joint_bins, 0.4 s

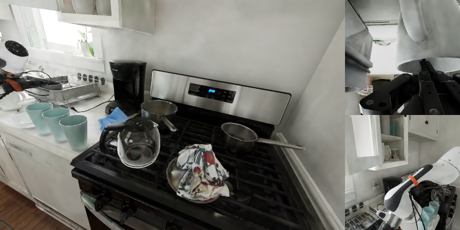R joints 18 16 35 -122 78 154 -114, 373 563 131, -7 78 -62, -100 -9 0, 4. Camera 149 -575 423, 81 40 -44, 49 -87 11

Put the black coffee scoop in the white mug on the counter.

130 128 126 128 128 128 128 1
